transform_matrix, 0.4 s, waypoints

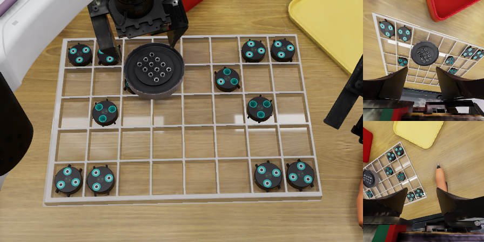R 264 -247 143, 65 -12 -75, -38 -91 -18, 85. L 410 79 116, 27 6 -96, 31 -95 2, 85. Camera -1 -3 698, 43 3 -90, 3 -100 -2
right matrix: 0.653 -0.381 0.655 0.264 -0.405 -0.906 -0.123 -0.247 0.640 -0.185 -0.746 0.143; gripper: 0.085
left matrix: 0.912 0.310 0.268 0.410 0.304 -0.950 0.063 0.079 0.274 0.024 -0.961 0.116; gripper: 0.085

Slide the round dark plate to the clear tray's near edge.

right matrix: 0.653 -0.381 0.655 0.264 -0.405 -0.906 -0.123 -0.247 0.640 -0.185 -0.745 0.143
left matrix: 0.913 0.318 0.256 0.421 0.314 -0.948 0.057 0.067 0.261 0.028 -0.965 0.100
